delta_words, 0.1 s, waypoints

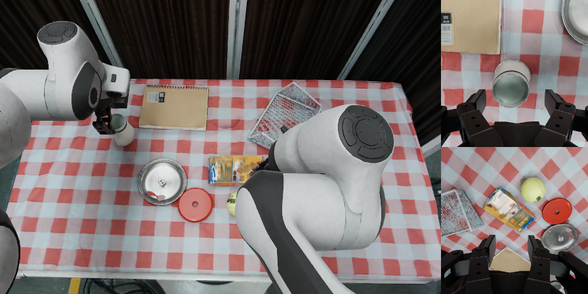R 99 635 234, -20 95 24, -77 0 -64, 40. L -292 778 422, 0 100 1, 0 1 -100, 70. Camera 896, 0 92 40, 100 0 0

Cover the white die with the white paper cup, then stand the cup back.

R left 1 down 1 near 1 tipaway 0 L left 1 down 4 away 2 tipaway 0 open 1
